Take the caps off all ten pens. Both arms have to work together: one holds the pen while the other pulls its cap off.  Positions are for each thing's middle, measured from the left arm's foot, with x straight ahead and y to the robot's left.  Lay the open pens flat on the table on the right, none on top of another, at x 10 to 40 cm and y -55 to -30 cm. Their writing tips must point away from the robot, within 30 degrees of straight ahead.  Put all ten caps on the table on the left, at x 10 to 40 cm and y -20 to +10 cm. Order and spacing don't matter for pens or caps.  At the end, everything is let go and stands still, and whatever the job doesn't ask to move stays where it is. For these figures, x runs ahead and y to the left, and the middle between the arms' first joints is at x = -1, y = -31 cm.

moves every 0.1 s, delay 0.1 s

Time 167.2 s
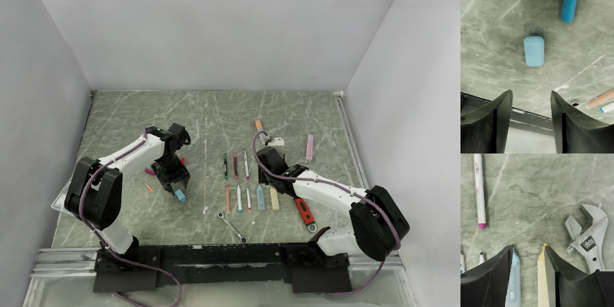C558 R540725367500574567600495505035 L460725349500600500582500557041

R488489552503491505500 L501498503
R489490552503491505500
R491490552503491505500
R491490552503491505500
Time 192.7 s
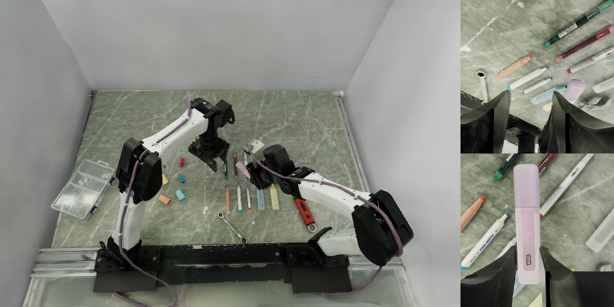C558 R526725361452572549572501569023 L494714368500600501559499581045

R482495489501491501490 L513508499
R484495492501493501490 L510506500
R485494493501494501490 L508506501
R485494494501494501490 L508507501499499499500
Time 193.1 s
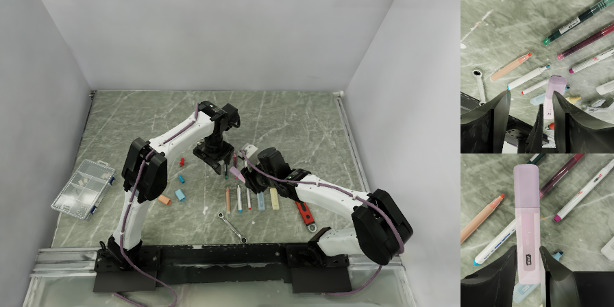C558 R521725356448573545566501575023 L497716366499600500559501581045

R485493495502495501490 L508509501
R485492496502495502490 L508511499
R486491498502495502490 L507511499
R489490500502497502490 L505509500
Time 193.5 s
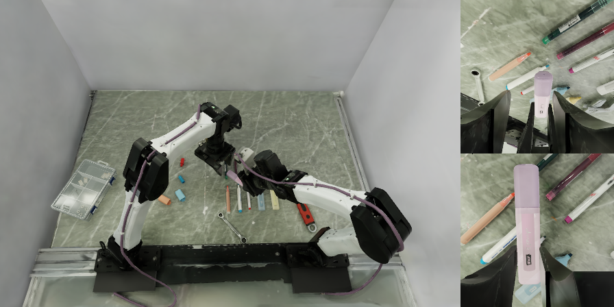C558 R519726354447574542563501578023 L499717366499600500560501580045

R490489502502497502490 L503508500
R490488502503498503490 L502507500
R491488502503498503490 L502507500
R491488503503498503490 L501507499
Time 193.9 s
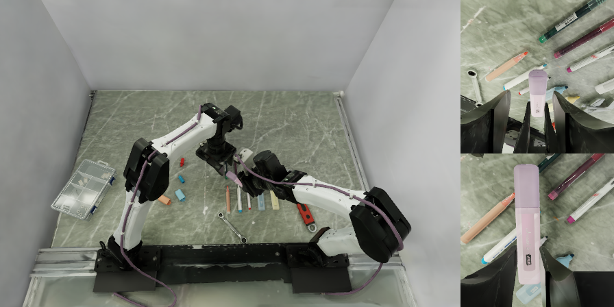C558 R519726354447574541562501579023 L500718366499600501560500580046

R492489503503498503490 L501506499
R493489504502499503490 L501504499
R494490504502499502490
R496493502
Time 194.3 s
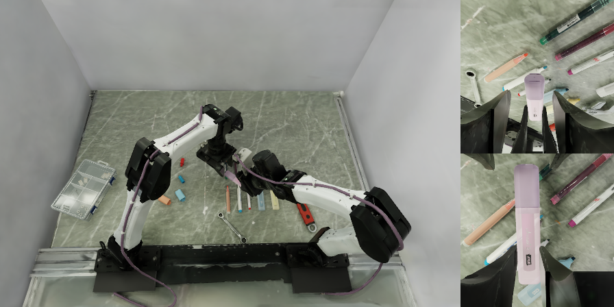C558 R517725354445573541561501579023 L500720366499600499559501581046

R499497501
hold
hold
R502501499
R502501499
R502501499
R502501499
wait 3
R502501499
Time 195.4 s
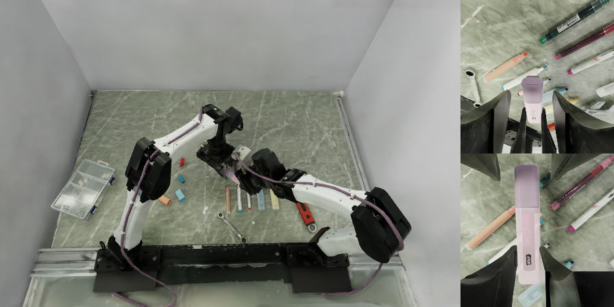C558 R516723355444572542560501580023 L500720366500600499559501581046

R502502499
R502502499
R502502499
R502502499 L505511497501500500500
R502502499 L511523493502499499500
R501502499 L511524492
R501502499 L511517494
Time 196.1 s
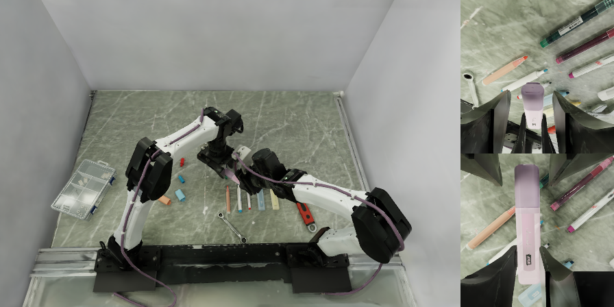C558 R516723355444571542560500580023 L501724364499600498558502581046

R501502499 L509504501503500498500
R501502500 L505499504503499498500
L502499503
hold
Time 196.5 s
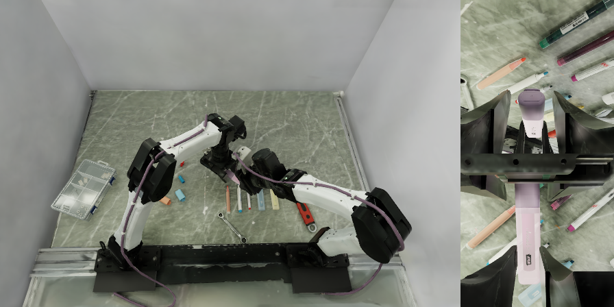C558 R516723354444572542560501580023 L503726364500600500559500581046

L500499501501500500489
L499500500501500500489
L499500500500500500460
L499500500500500500464
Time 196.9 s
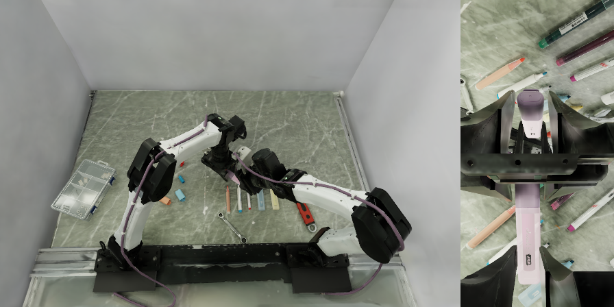C558 R516723354444572542560501580023 L503727364500600500558500581031

L500498501501500500474
L500498501501500500478
R504501497499500498490 L496494504502499502478
R508502493497500497490 L492491506503499503478
R514500488494501494490 L485486511504498506490
R520499482491501491490 L479480515506498508490
